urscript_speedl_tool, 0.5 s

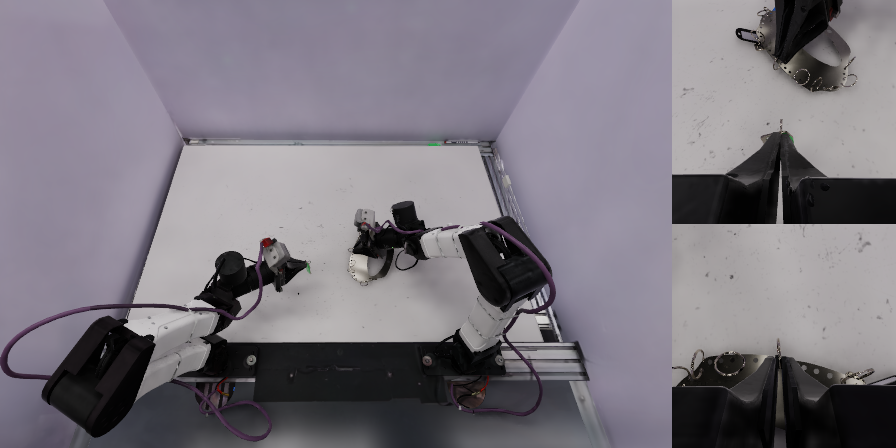R 61 819 411, -87 47 13, 16 1 99, 2. L -85 744 328, 86 17 48, 49 -1 -87, 3. Camera 854, 0 86 52, 100 0 0

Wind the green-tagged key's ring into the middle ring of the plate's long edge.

speedl(in_tool([0.000, 0.000, 0.001, 0.00, 0.01, 0.00]), a=5) # right
rq_move(255) # right
speedl(in_tool([0.000, -0.001, -0.001, 0.00, 0.00, 0.00]), a=5) # left
rq_move(255) # left
